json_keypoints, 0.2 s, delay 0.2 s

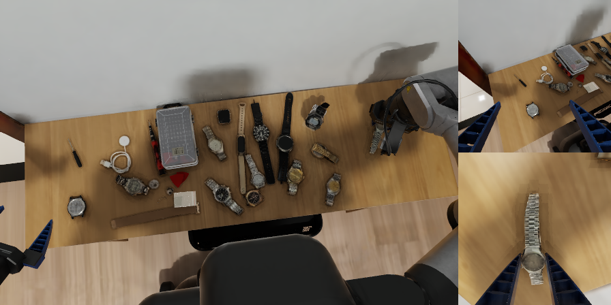R 405 -442 32, 0 0 -100, 46 89 0, 33. L 243 407 261, 74 -31 -59, -38 -92 1, 101. Camera 151 8 1031, 22 -3 -97, -13 -99 0
{"right": {"points": [404.5, -441.7, 152.4, 392.4, -465.4, 32.5, 416.9, -418.1, 32.4]}, "left": {"points": [154.3, 445.1, 332.4, 219.8, 351.5, 261.6, 266.3, 463.2, 260.4]}}

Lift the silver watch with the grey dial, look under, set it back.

{"right": {"points": [387.4, -397.1, 143.7, 377.7, -416.6, 23.7, 397.7, -378.1, 23.7]}}
